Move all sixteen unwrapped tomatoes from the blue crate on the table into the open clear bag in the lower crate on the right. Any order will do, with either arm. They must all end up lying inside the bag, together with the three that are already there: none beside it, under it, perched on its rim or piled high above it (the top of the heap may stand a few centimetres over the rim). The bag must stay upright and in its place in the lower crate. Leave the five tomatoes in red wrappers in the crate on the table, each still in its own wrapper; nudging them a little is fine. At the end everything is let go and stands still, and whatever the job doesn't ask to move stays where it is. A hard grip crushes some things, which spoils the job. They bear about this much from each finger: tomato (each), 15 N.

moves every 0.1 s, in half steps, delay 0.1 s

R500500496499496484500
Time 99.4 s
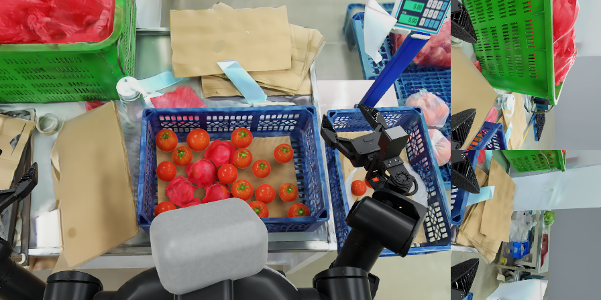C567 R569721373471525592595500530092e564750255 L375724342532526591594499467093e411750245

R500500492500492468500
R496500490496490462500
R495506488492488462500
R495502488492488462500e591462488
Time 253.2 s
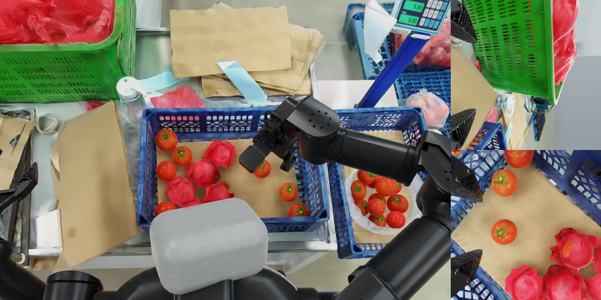C567 R529764352499600501428498569071e599680304 L375724342532526591594499467093e411750245

R488524499
R492522500
R494520500
R494518500
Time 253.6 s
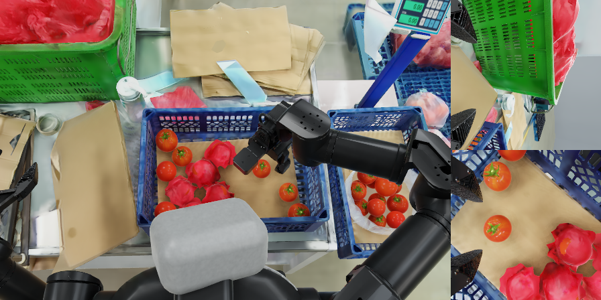C567 R527768352499600501428499570071e597682306 L375724342532526591594499467093e411750245

R492516502
R492516500
R494516500
R498512500
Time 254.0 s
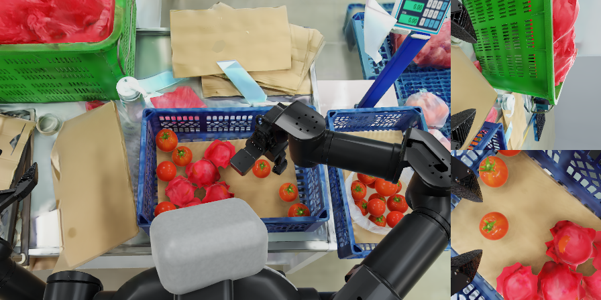C567 R525770352499600501428499570071e596683307 L375724342532526591594499467093e411750245

R500508500
R500504500
hold
hold
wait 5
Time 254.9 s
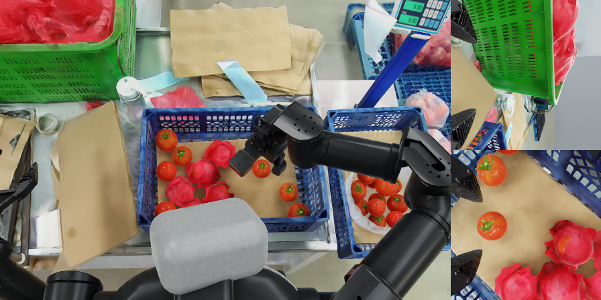C567 R525771352499600501429499570071e595683307 L375724342532526591594499467093e411750245

R500510502
R500518502
R502528500
R500534498
R500536498
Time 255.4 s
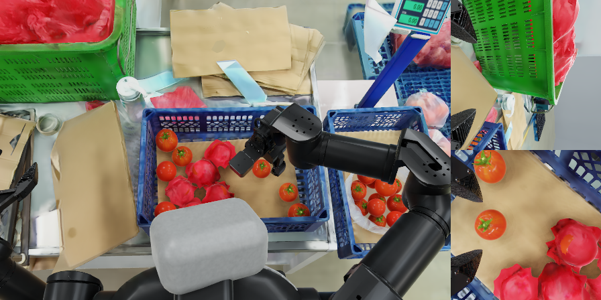C567 R525776353499600501429499570071e595685307 L375724342532526591594499467093e411750245

R500532498
R500518498
R500514498500500500495
R500514500500500500495
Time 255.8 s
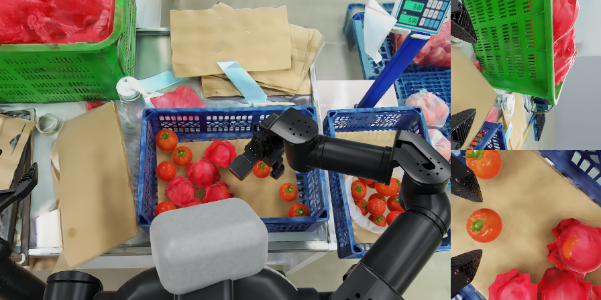C567 R525780352499600501429499570070e594687308 L375724342532526591594499467093e411750245

R502516498
R500514500500500500494
R498514500500500500494
R500510498498500500494
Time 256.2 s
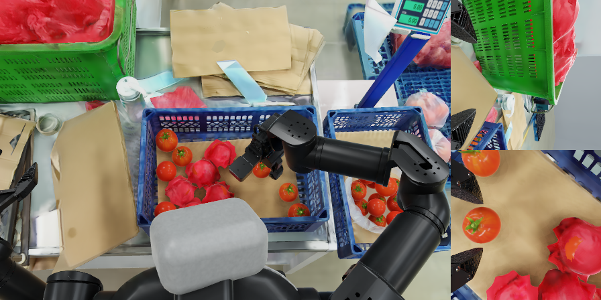C567 R525783352499600501429499570063e593688308 L375724342532526591594499467093e411750245

R500510498498500500494
R500510498500500500494
R498506498500500500494
R500502498500500500495
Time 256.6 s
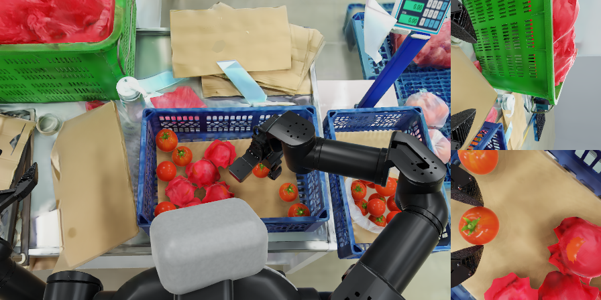C567 R525785352500600501429499570057e593689308 L375724342532526591594499467093e411750245

hold
hold
R502482498
R506466498500498500507
R510440500
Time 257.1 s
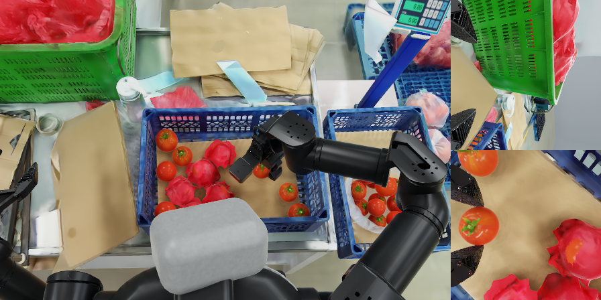C567 R526783352500600500429500570057e594687307 L375724342532526591594499467093e411750245

R512422501
R526402501
R538392500
R554392499
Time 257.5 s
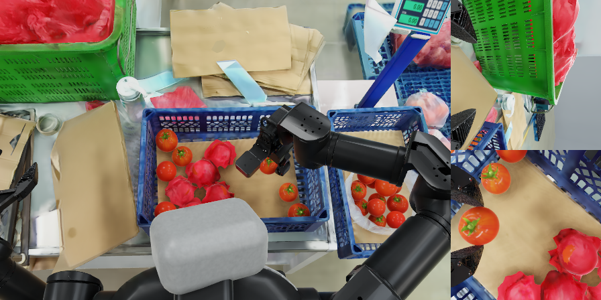C567 R532766351500600500428501570057e600681302 L375724342532526591594499467093e411750245

R564396495504498500500e551474444
R574414496e549482440
R572430496
R573450492502498500500
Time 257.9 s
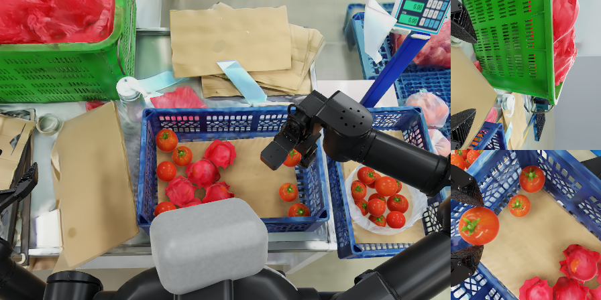C567 R546749349501600500428500569057e609676292 L375724342532526591594499467093e411750245

R566460493
R566474493
R570480493
R572490494
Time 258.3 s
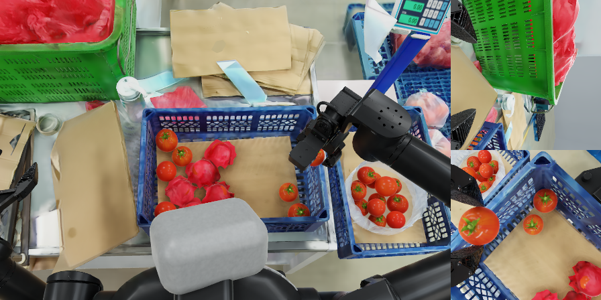C567 R560744347501600501426500567057e615675282 L375724342532526591594499467093e411750245

R572496494502500500500
R573504492
R573512492
R571522491500500500500
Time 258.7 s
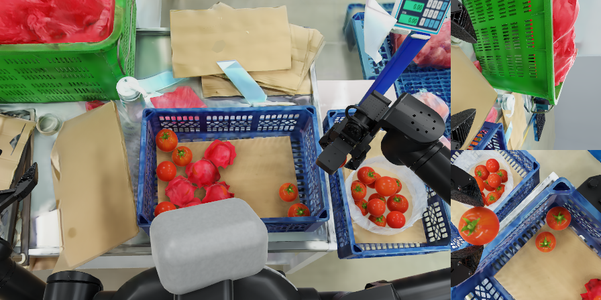C567 R574744345501600502426499567057e619675273 L375724342532526591594499467093e411750245

R571526489
R569530489500500500500
R567534491
R565538489500500498500
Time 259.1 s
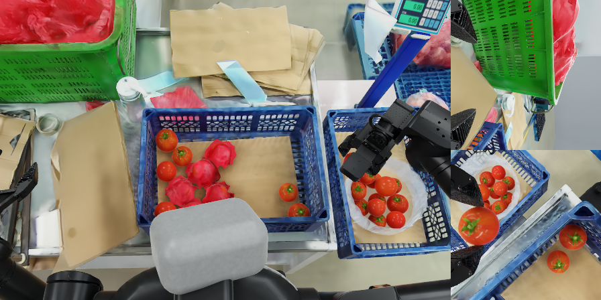C567 R587750343500600503424499566057e621677267 L375724342532526591594499467093e411750245

R563540489
R559544489500500500500
R559546491
R559548489500500500500
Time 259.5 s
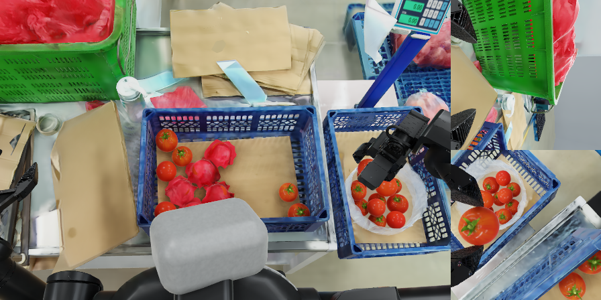C567 R598759342501600503424498565057e621678263 L375724342532526591594499467093e411750245

R557548489
R557550489
R555550491500500498500
R551552490
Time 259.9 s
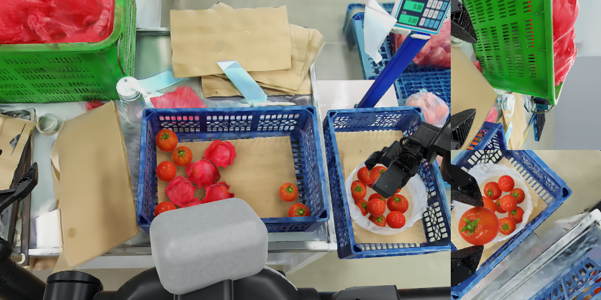C567 R609769340501600504423498564057e621679263 L375724342532526591594499467093e411750245

R547554490
R549556490500498500500
R549556490
R547556490
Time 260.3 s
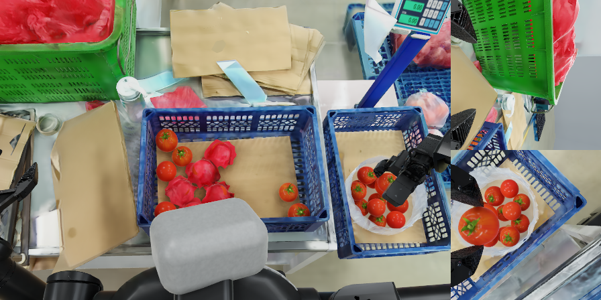C567 R619780339501600505422498563057e621680265 L375724342532526591594499467093e411750245

R545556490
R545558490498498498500
R543560490
R541560490
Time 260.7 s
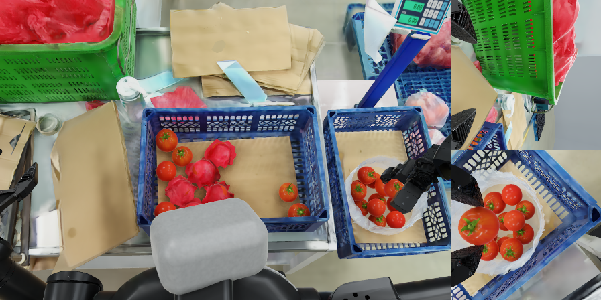C567 R627792338501600505422498562057e619683270 L375724342532526591594499467093e411750245

R541560490
R541562490e487536525
R539564490500500498500e485540527
R532566494
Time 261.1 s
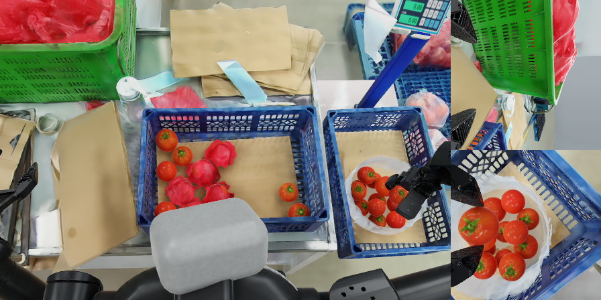C567 R635805337502600506421498562057e617688276 L375724342532526591594499467093e411750245

R530562491
R520538493
R514534495
R508538500
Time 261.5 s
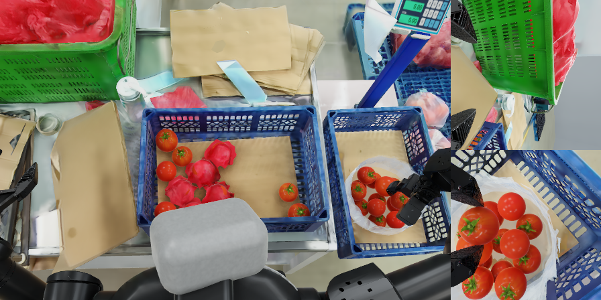C567 R639814336502600506422498562057e613694281 L375724342532526591594499467093e411750245

R504540498
R506526496
R504520498
R504518500
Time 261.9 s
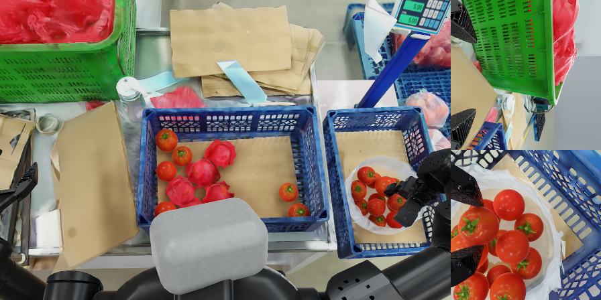C567 R639820336502600506422498562057e610699285 L375724342532526591594499467093e411750245

R502518500
R502516500
R502514498
R502514498
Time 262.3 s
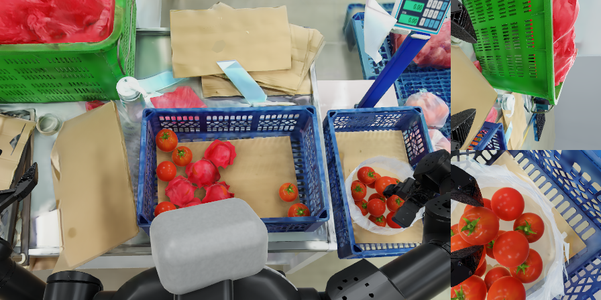C567 R639824336502600506422498562057e607702287 L375724342532526591594499467093e411750245

R502514498
R502508498
hold
hold
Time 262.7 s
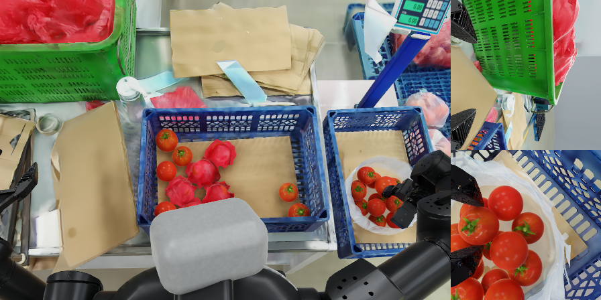C567 R640825336502600505422498562057e606703288 L375724342532526591594499467093e411750245

hold
hold
R500500500500498500514
R500500500500498500510
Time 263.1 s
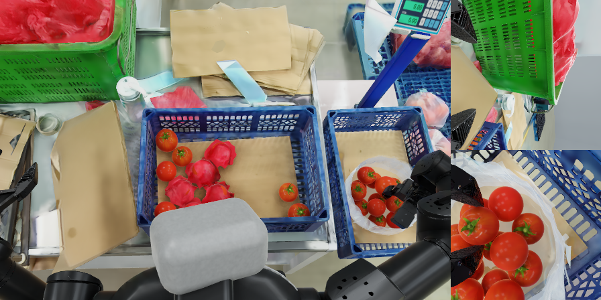C567 R640825336502600505421498562059e606703288 L375724342532526591594499467093e411750245

R498496500500500500507
R498494502
R498482504e510488494
R498474504
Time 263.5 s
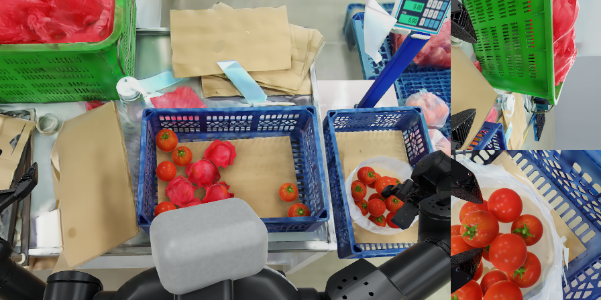C567 R640824335503600504421499562066e608701287 L375724342532526591594499467093e411750245

R500454504
R496438506
R485416511
R475404517
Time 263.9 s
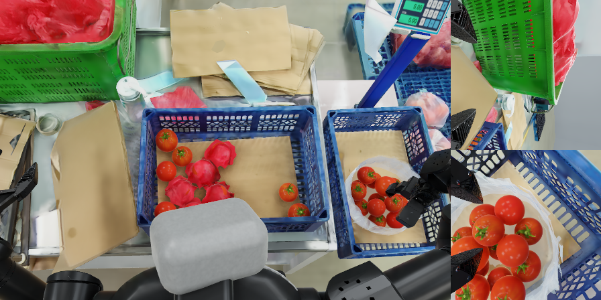C567 R640813334503600504421500562066e613694281 L375724342532526591594499467093e411750245

R465400522
R459400524
R459412522
R465424518
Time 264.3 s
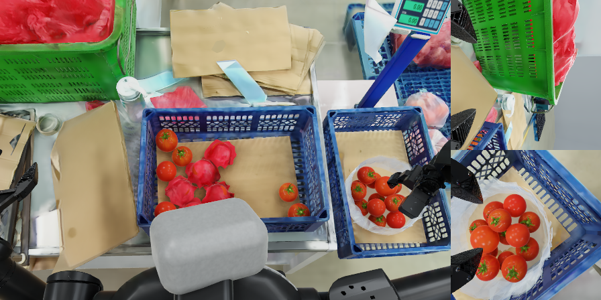C567 R633794337503600504422500562066e618685273 L375724342532526591594499467093e411750245

R475444511
R482456507
R490476506
R496490506
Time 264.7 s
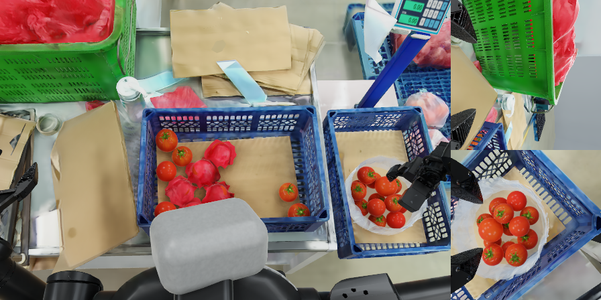C567 R629785339502600505421499562066e620682269 L375724342532526591594499467093e411750245

hold
hold
R488488501500500502506
R480476501500500502506
R462462502500498500505
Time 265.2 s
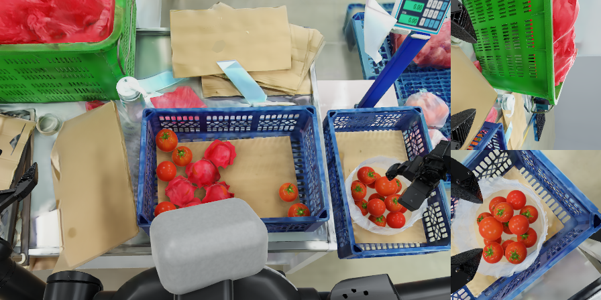C567 R627783338502600504421499562070e620682267 L375724342532526591594499467093e411750245

R450452504
R426440502
R418432500500498500500
R414436500
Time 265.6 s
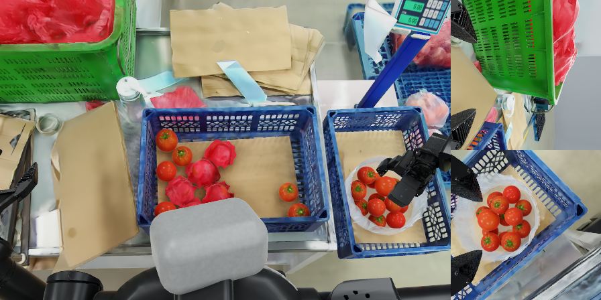C567 R615772338503600503421500562072e621679263 L375724342532526591594499467093e411750245

R416440502500494500500
R422446498
R426450500
R432456499500496498500
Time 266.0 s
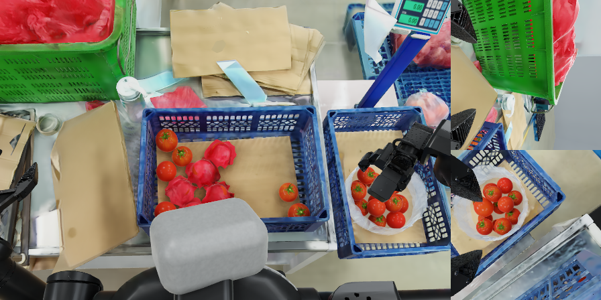C567 R599762337503600502420501560072e622678261 L375724342532526591594499467093e411750245

R434460499
R432462501
R434462499500496500500
R434464499
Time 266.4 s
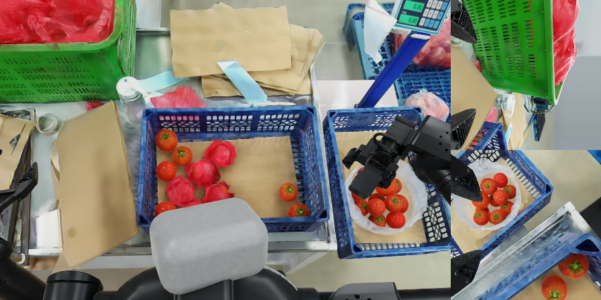C567 R587754337504600501419503559072e621677263 L375724342532526591594499467093e411750245

R434464499498496500500
R432466497
R430468499500496498500
R430472497
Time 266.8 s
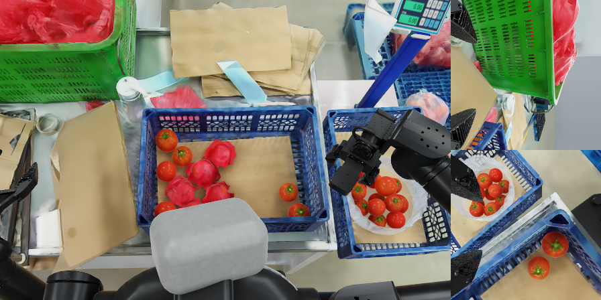C567 R574748336505600500419505558072e620677269 L375724342532526591594499467093e411750245

R428476496500494500500
R428482496
R426486496498496500500
R428500494e480516549
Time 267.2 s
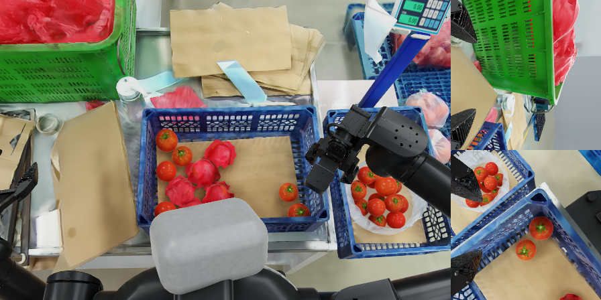C567 R560744335506600499418505557072e617678277 L375724342532526591594499467093e411750245

R428512494e478520549
R438534493498496500500
R446548493
R462562492
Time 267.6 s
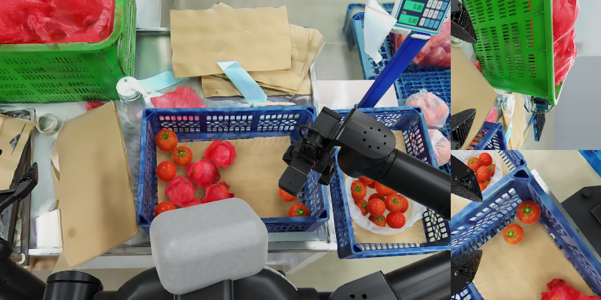C567 R548749335506600499417506556072e613681285 L375724342532526591594499467093e411750245

R475566489498496498500
R488544491
R492538494
R496540500
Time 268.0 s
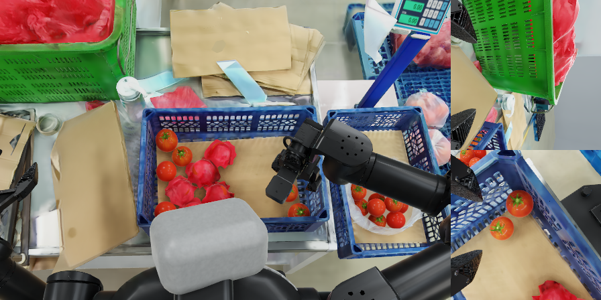C567 R544758334507600499416506554072e611684289 L375724342532526591594499467093e411750245

R498542496
R498532498e496498508
R498526498e496494508
R502520500
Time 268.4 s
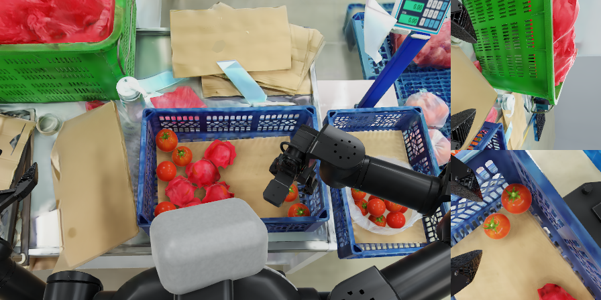C567 R543765334507600498416507554072e610686289 L375724342532526591594499467093e411750245

R502518500
R500516500
R500516498
R500518500
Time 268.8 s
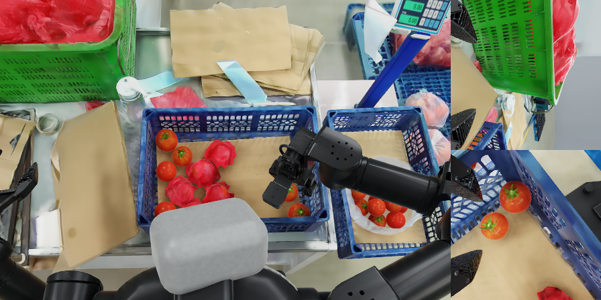C567 R544768334507600498416507554072e610686290 L375724342532526591594499467093e411750245

R500516500
R500510498
R500504500
hold
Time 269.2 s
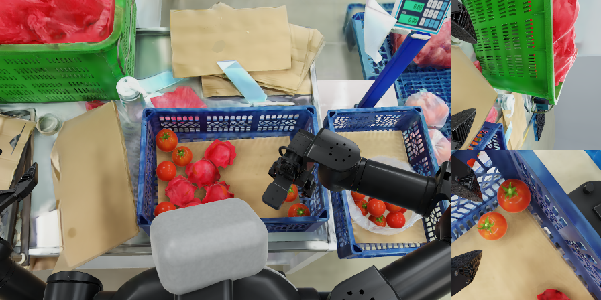C567 R544770333507600498416507554072e610687290 L375724342532526591594499467093e411750245

hold
R500514500
R502524502
R504534498
R504538498
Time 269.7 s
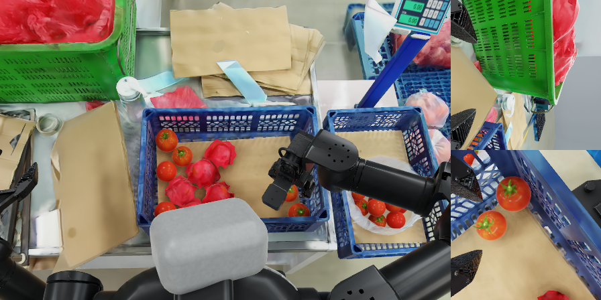C567 R544774334507600499416506554072e610688290 L375724342532526591594499467093e411750245

R502536496
R502532498
R502520498
R502516498498500500495
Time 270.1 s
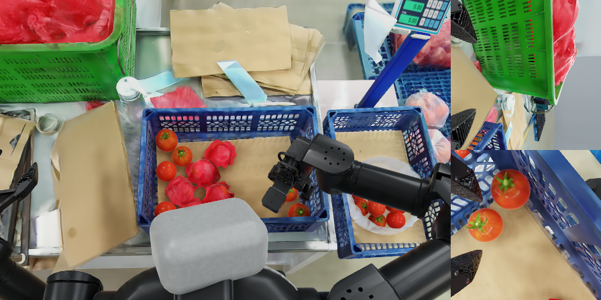C567 R544780334507600498416507554072e609689291 L375724342532526591594499467093e411750245

R500516498498498500495
R500516498498500500495
R500514498500500500494
R502514500500500500494
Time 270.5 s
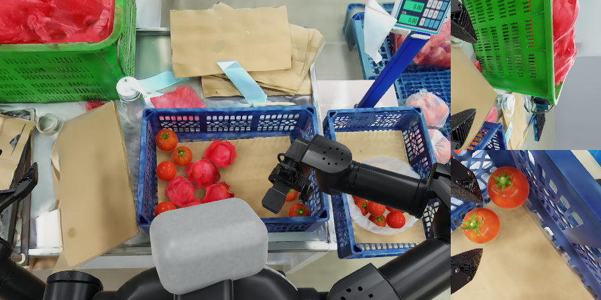C567 R544782334507600497416507554066e609690291 L375724342532526591594499467093e411750245

R502512498500500500494
R500512500500500500494
R500510500500500500494
R500508500500500500494
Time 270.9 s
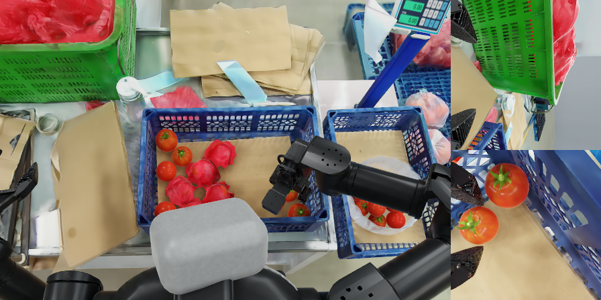C567 R545784334507600497416507554059e608691291 L375724342532526591594499467093e411750245

R500504498500500500494
R500502498500500500495
hold
hold
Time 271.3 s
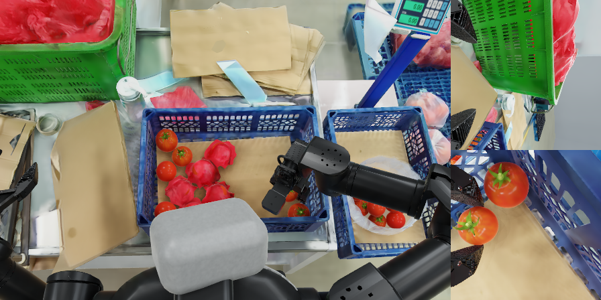C567 R545785334507600497416507554057e608691291 L375724342532526591594499467093e411750245

R500484500
R500466500500500500507
R500438504
R498420506
R502398508504502500500
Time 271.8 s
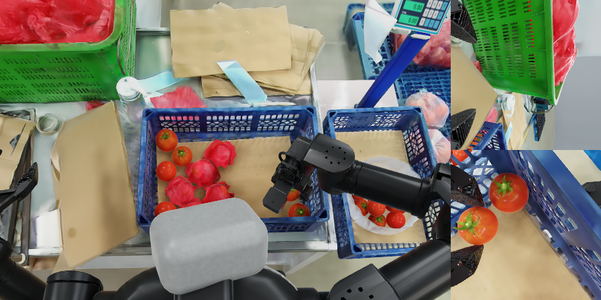C567 R545775333507600496416508554057e610688290 L375724342532526591594499467093e411750245

R504386508504506498500
R513378513506510498500
R521380515506512498500
R541400518508512498500
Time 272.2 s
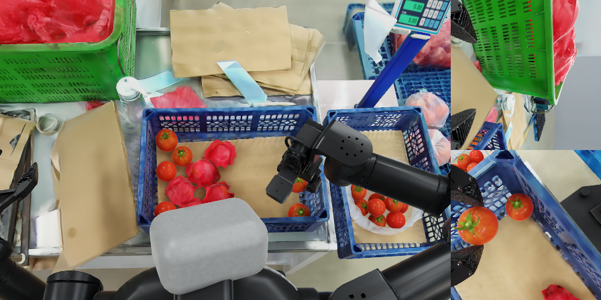C567 R548753333509600497420509560057e613681286 L375724342532526591594499467093e411750245

R551420521508512498500
R561452517504512498500
R565472519504510498500
R571494516504512496500
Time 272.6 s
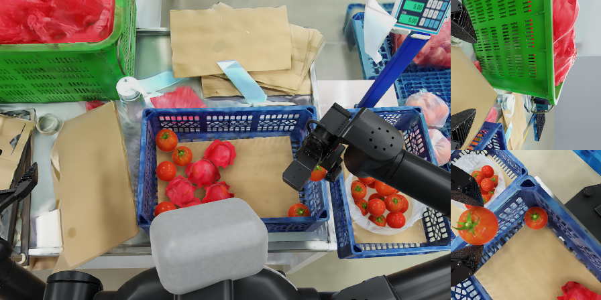C567 R560742337511599499425508565057e616677280 L375724342532526591594499467093e411750245

R571506516504512496500
R569518513502512498500
R570526509502512498500
R570530509502512498500
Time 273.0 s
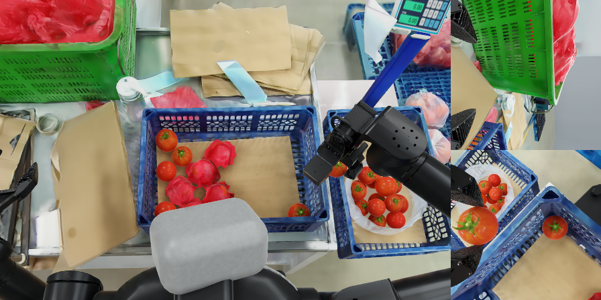C567 R573745340512599501430508571057e619677273 L375724342532526591594499467093e411750245

R568532507502512498500
R566534507504512496500
R564538507504512496500
R562540505502512498500
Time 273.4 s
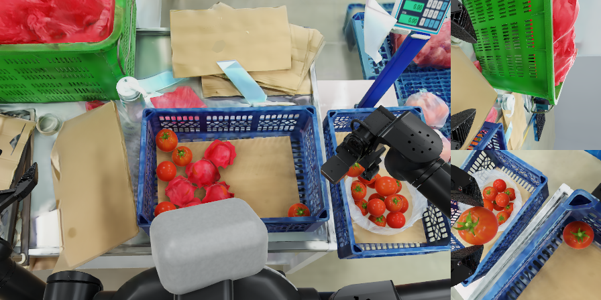C567 R586752342515599503436507577057e621678267 L375724342532526591594499467093e411750245

R562540505502512498500
R562542505502512496500
R562542503502512496500
R560544503502512498500
